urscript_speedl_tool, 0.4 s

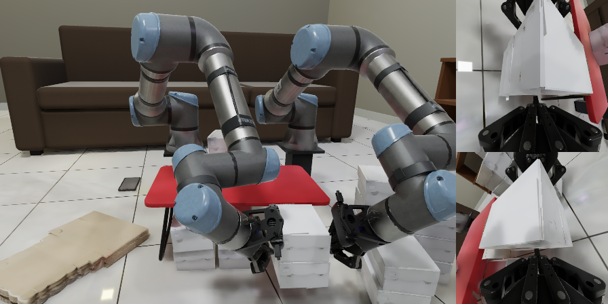R 105 430 614, 51 66 55, 4 62 -79, 0. L 243 425 618, -40 74 54, -5 -61 79, 1. Camera 569, 0 28 96, 100 -1 0

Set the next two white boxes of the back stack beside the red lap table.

speedl(in_tool([-0.024, 0.033, 0.036, 0.00, 0.00, 0.00]), a=5) # right
rq_move(255) # right
speedl(in_tool([-0.015, -0.033, 0.040, 0.00, 0.00, 0.00]), a=5) # left
rq_move(254) # left
